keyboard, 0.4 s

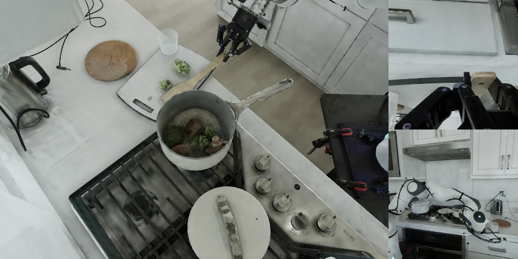R 101 752 679, -48 72 -49, 72 1 -70, 24. Camera 774, 0 89 46, 100 0 0

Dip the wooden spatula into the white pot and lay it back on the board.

> d2 r93 s4 i2 l2 x24
